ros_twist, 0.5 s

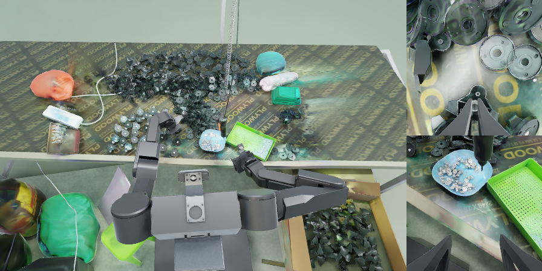R 340 -209 124, 67 32 -67, 43 -90 1, 54. L 577 96 32, 16 -27 -95, -87 -49 -1, 6. Camera -172 -28 1278, 49 -2 -87, -6 -100 -2

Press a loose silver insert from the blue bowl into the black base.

right_twist: {linear: {x: 0.000, y: 0.000, z: 0.000}, angular: {x: 0.00, y: 0.00, z: 0.00}}
right_gripper: {position: 0.055}
left_twist: {linear: {x: 0.000, y: 0.004, z: 0.001}, angular: {x: 0.00, y: 0.00, z: 0.00}}
left_gripper: {position: 0.001}
